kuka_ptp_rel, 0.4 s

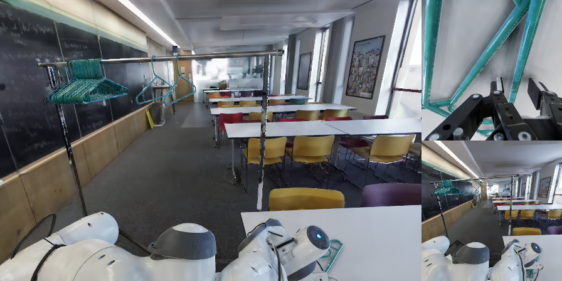R joints 97 -76 -121 -93 -43 138 -64, 623 -303 16, 33 37 -87, -72 69 2, 36. Camera -49 -525 772, 71 64 -31, 66 -75 -3

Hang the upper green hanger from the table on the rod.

PTP_REL {A1 -0.03, A2 -0.12, A3 0.05, A4 0.07, A5 0.06, A6 0.08, A7 -0.27}
GRIP(0.0)
